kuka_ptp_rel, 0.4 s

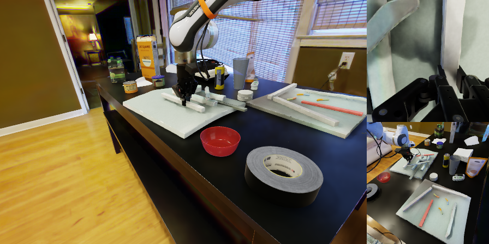R joints -2 63 7 -63 -6 127 2, 765 46 55, 0 4 -100, -5 100 4, 18. Camera 180 503 337, 71 -53 -46, -62 -78 -6

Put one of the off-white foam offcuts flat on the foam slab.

PTP_REL {A1 0.01, A2 0.15, A3 0.08, A4 0.17, A5 -0.14, A6 -0.05, A7 0.06}
GRIP(30.9)
